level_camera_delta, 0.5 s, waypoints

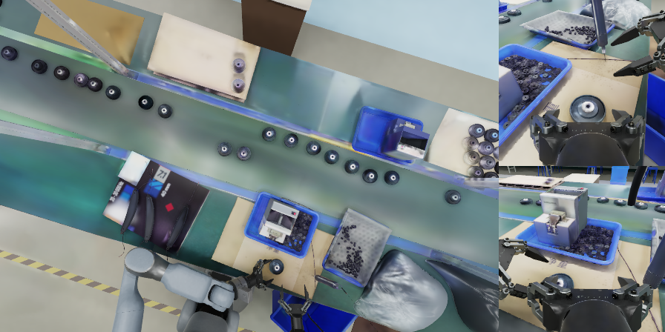R 208 985 -511, 2 58 81, 100 1 -4, 103. L 115 1035 -467, 75 65 6, 9 0 -100, 92. Camera 1082, 0 100 5, 100 0 0

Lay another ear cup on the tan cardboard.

L377466557501487498501
